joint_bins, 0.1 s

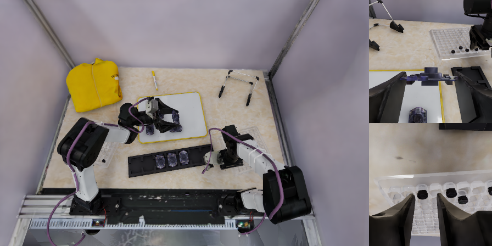R joints 14 77 37 -48 0 -88, 192 -293 26, 0 0 -100, 98 21 0, 30. L joints -26 114 50 74 58 -10, 341 -25 166, 10 -99 10, -99 -10 3, 64. Camera -82 -48 931, 46 -2 -89, 0 -100 2

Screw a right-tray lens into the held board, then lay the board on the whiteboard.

128 128 129 128 128 128 0 128 128 128 128 128 128 69
